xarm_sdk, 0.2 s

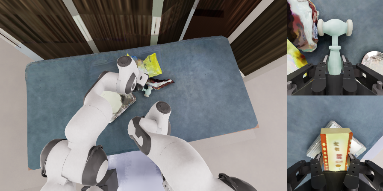R 322 -112 43, -25 30 -92, -93 -35 14, 49. L 611 -131 27, -12 -15 -98, -79 61 1, 27. Camera 322 -104 1009, 22 -5 -97, -20 -98 0
right.set_servo_cartesian([322.3, -112.1, 42.8, 171.6, 21.7, -72.3])
right.set_gripper_position(492)
left.set_servo_cartesian([610.5, -131.2, 26.6, 179.7, -11.2, -127.8])
left.set_gripper_position(273)

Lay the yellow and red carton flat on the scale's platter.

right.set_servo_cartesian([321.2, -112.0, 43.7, 171.2, 21.9, -73.0])
right.set_gripper_position(850)
left.set_servo_cartesian([599.7, -122.4, 64.8, 178.9, -11.4, -124.9])
left.set_gripper_position(3)
